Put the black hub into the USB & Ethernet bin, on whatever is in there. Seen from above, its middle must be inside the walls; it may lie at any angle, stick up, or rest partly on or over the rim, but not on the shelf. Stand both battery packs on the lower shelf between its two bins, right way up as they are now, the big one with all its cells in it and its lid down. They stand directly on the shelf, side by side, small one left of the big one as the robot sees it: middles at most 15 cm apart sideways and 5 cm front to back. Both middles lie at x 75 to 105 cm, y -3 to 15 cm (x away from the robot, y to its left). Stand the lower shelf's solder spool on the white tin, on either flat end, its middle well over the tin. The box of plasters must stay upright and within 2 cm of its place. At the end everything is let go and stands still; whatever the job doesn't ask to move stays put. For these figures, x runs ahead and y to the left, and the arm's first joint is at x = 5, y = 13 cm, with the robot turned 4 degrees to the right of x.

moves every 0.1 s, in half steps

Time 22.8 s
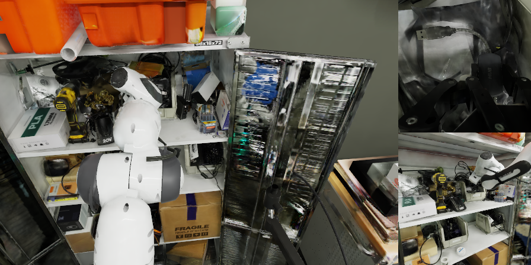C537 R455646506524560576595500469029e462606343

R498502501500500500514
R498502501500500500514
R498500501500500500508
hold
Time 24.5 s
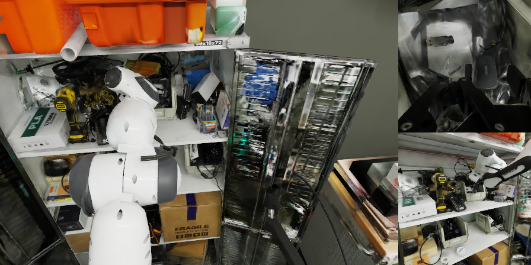C537 R454642500527558577595500467043e461601337

R528488385505524497500
R529498405504520498500
R538506403500526500500
R547510401498532501500
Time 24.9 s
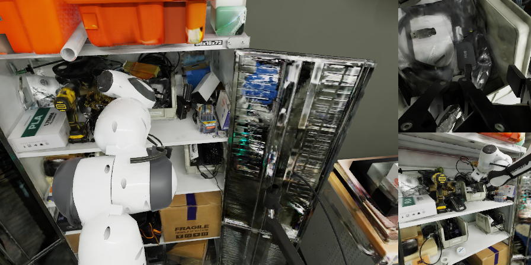C537 R458640489535558574590500457043e460594328

R547512407500532500500
R553512405500536500500
R561514403498540501500
R551512421498534501500
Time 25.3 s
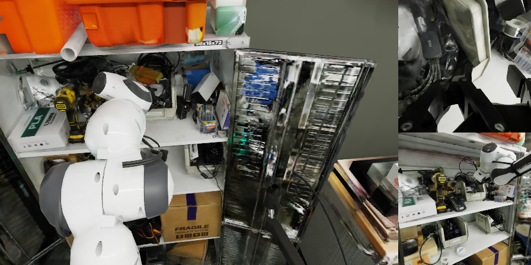C537 R465642478547560565581500442043e459591322

R555514434497536504540
R562520444496540506540
R573528462493546510537
R571532478493544512527
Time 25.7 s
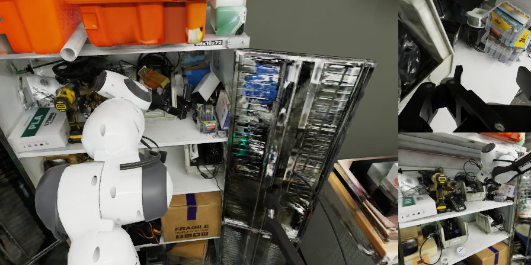C537 R475645470557564552568499426069e459590320

R553522495496534511518
R544522510496530511509
R538522515498526510500
R535520519497524508500
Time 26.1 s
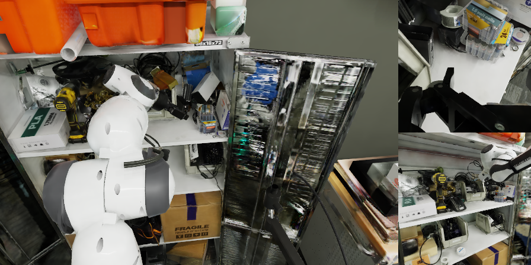C537 R483648469560569540556499417082e459592324

R532518521499522507500
R528514518499520507500
R524512518501518506500
R523508516500516504500
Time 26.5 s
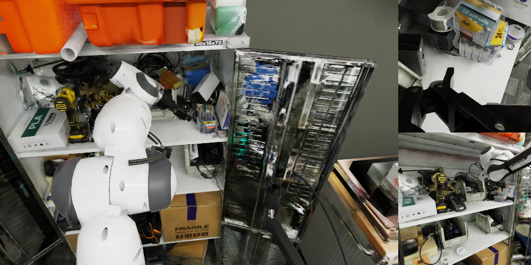C537 R486650469561572534549499413082e460595329

R523508516500514504500
R522508514500514504500
R520508515502512504500
R515506513501510502500
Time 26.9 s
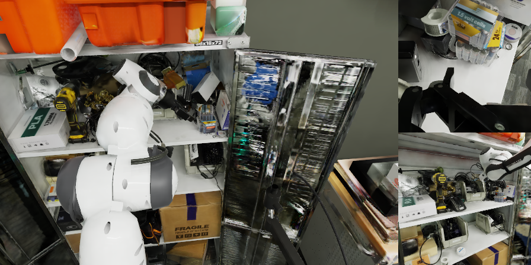C537 R488651470561573529545498411082e460597331

R512504512503506501500
R509502509503506501500
R508500507
R508500507
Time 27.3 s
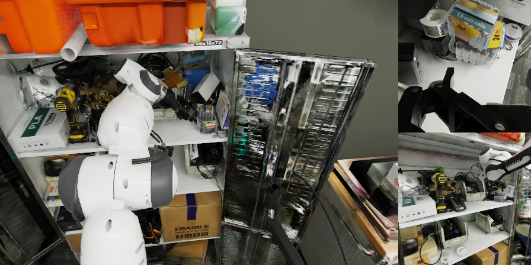C537 R489651470562573529544498410082e460597332

R506500508
R505502506
R504502505
R504500503
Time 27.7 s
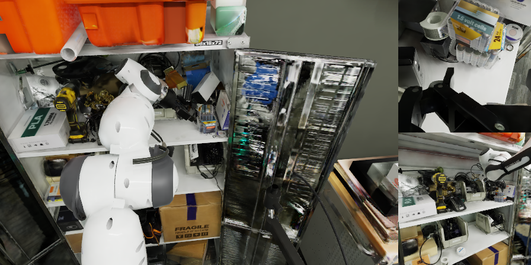C537 R489651471562573528542499409082e460598333

hold
hold
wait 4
R500508500499500503500
R503514501497500508500
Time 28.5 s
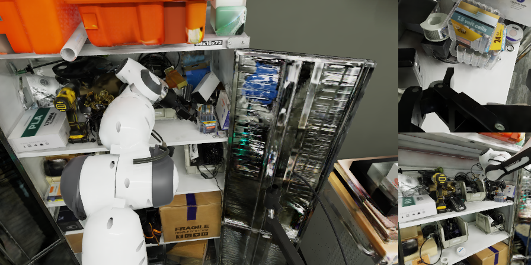C537 R490651471562574528542500409082e460598334

R505536506491502519500
R509554509487504528500
R510566517485506534500
R510570522485508534500
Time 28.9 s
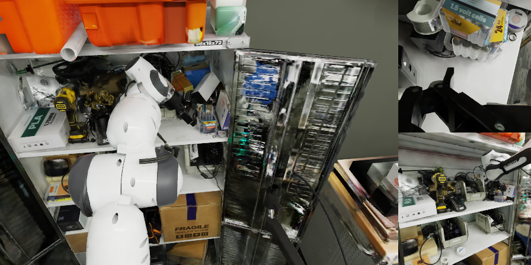C537 R491659471553582522538500407082e462601337

R507568525488510530500
R503564525489512525500
R501556526491510519500
R501548526494510516500
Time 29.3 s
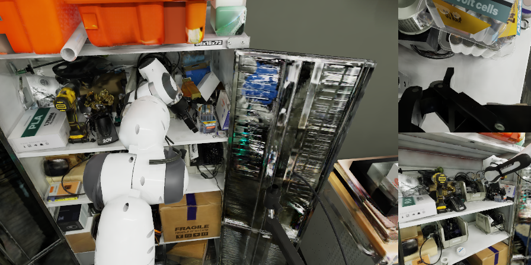C537 R493669473544589514531499405082e465607344

R503532525497506512500
R506520522500504509500
R507508519
R507502515
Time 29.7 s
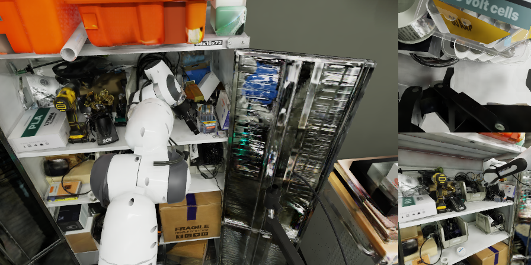C537 R494672475542590512528499404082e466611348

R506498513
R505498511
R506498513
R505500515
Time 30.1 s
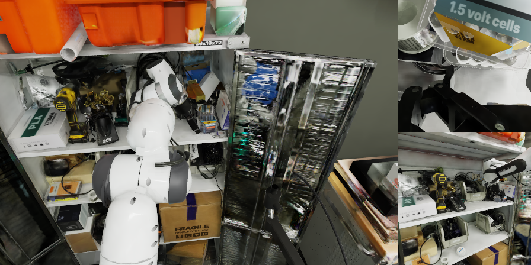C537 R496672476542590512527500404082e466613349

R505500515499496503500
R507502515497494504500
R508500512497494504500
R510500511499494503500
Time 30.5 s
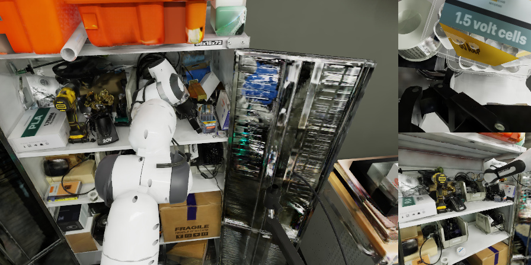C537 R497672478542590511527500404082e466614350

R509500509
R506500508
R503498507
R499498507
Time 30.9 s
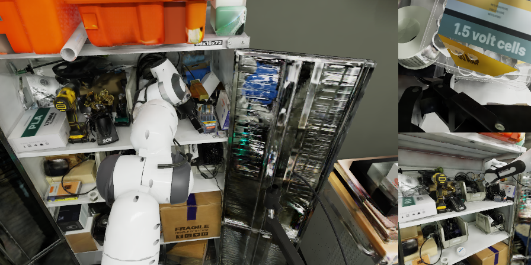C537 R499672478542590511527500404082e467615350

R497498508
R497500508
R497500508
R498500505
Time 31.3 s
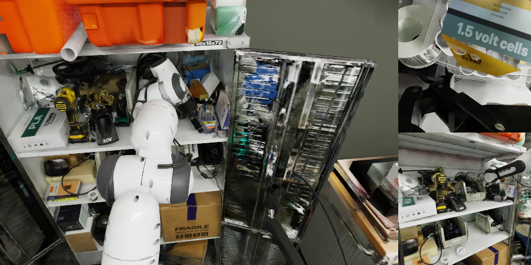C537 R498672478541590512528500404082e467615350

R500500504
hold
hold
hold
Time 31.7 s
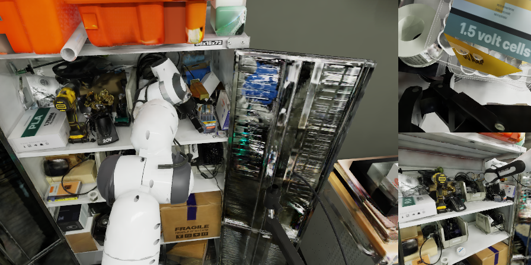C537 R498672478541591512529499404082e467615351

hold
R504500503
R504500503501502497500
R509500505503502492500
R511500504505502487500
R515498504505502482500
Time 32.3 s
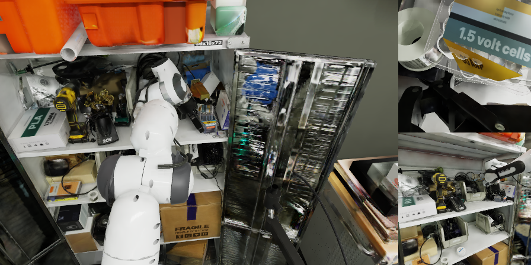C537 R499672479542590512529499404082e467616351

R520498504507502477500
R521498503508502474500
R522498501508502474500
R523498498508502474500
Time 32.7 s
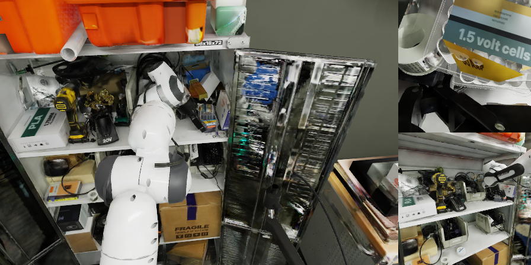C537 R502672480550586514529499404082e466616351

R522496496509502476500
R522494496511502475500
R523494493511502475500
R523492492511502475500
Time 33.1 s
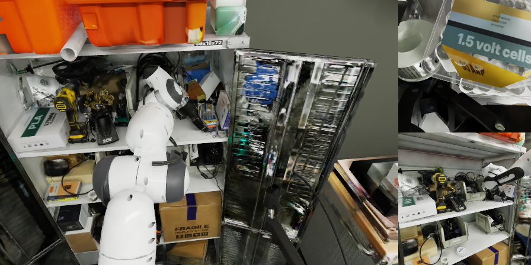C537 R505673481558580516528499404083e464615351

R522490490509502476500
R516490488508502479500
R514490487507502481500
R508492485507502486500
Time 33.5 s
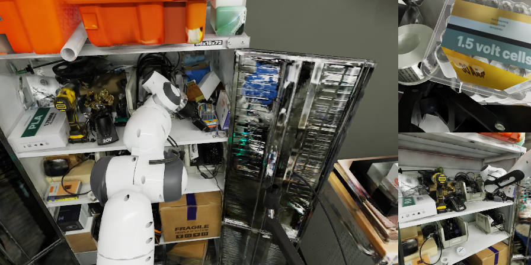C537 R507672482564575517528499404083e463615351

R508492485505502491500
R507494486506502493500
R506494484504502494500
R506494484504502494500
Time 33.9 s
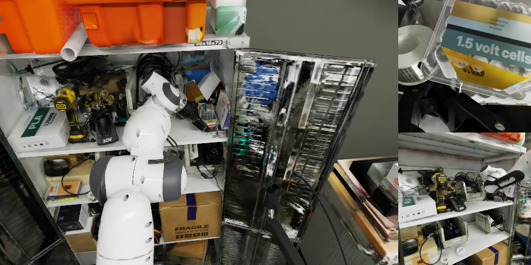C537 R507672482565574518527499404083e463615350

R506494484504500494500
R506494484
R503498483
R500504485
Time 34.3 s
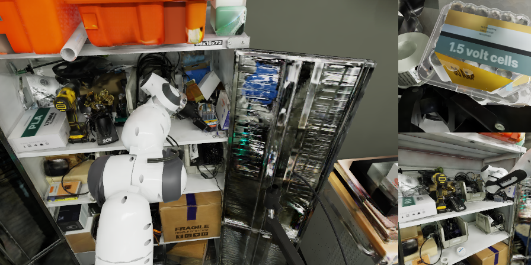C537 R508670481567572520527501404083e463613349

R496508491
R497510493
R498508496
R499508498
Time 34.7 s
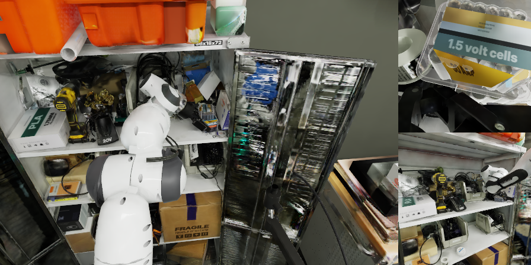C537 R508671480567572520528501404083e463612348

R500506500
R500504500
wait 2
R501502502
R502502504498498501500
R505502506498492501500
R508502507498488501500
R509502509498486501500
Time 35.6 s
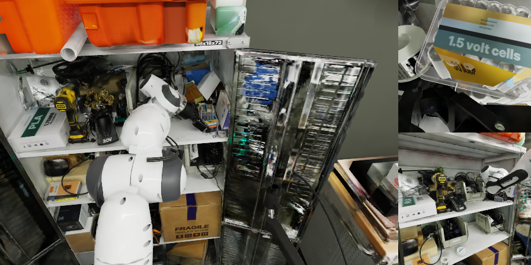C537 R508672480567572520529500404083e463611348

R510500511500484500500
R506496508500486500500
R507494506500490500500
R507494506500492500500
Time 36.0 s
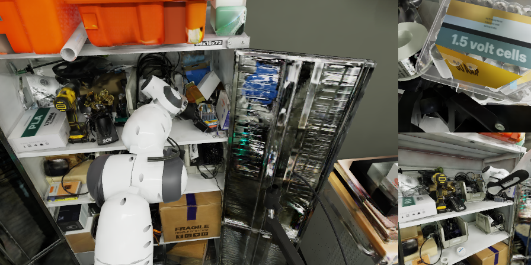C537 R508672481566572522532499405083e464611347

R507494506500492500500
R507494506500492500500
R506494504502494499500
R504494505
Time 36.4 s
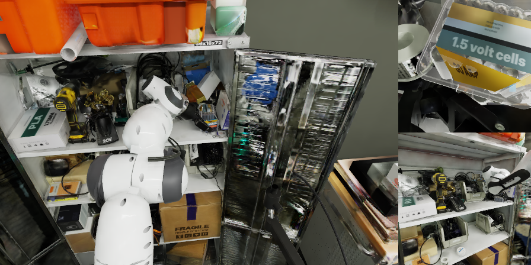C537 R509672481565572524535499406083e464610347

R502496504
hold
hold
hold
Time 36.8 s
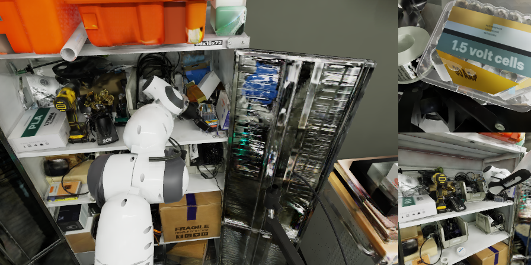C537 R509672481565572524535500406083e464610346

R498500501500500500460
R498500501500500500460
R498502501500500500460
R500502500500502500460
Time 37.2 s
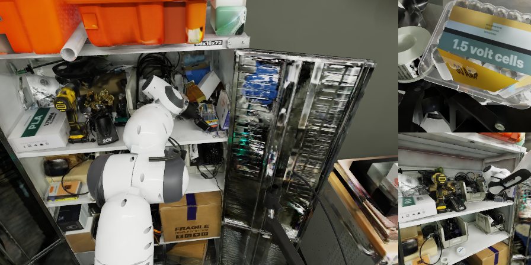C537 R509671481565572525536500407080e464610346

R500502500500502500460
R500502500501502502460
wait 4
R500498500
R500492500
R500486500
R500478500
R500478500
R500480500
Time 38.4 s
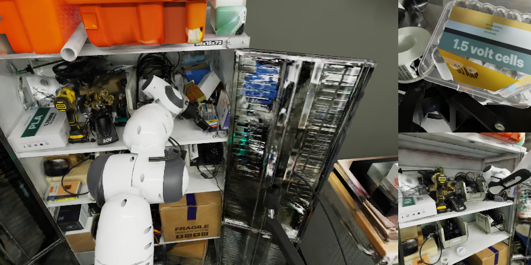C537 R509671481565572525536500407079e464610346

R500480500
R500480500
R500480500
R500480500
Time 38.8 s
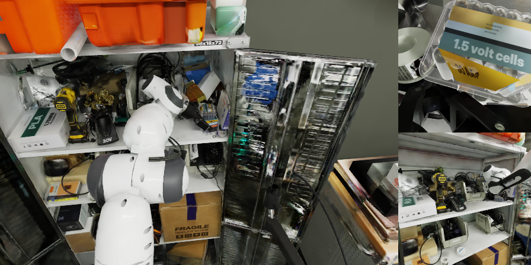C537 R509671481565572525535500406078e464610346

R500482500
R500484500
R501484502
R501486502
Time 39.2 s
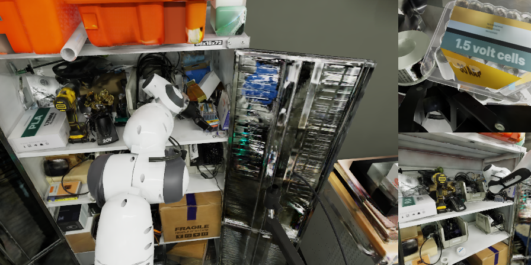C537 R509670481565573524534501406077e465610346

R501486502
R499488503
R499488503
R499490503
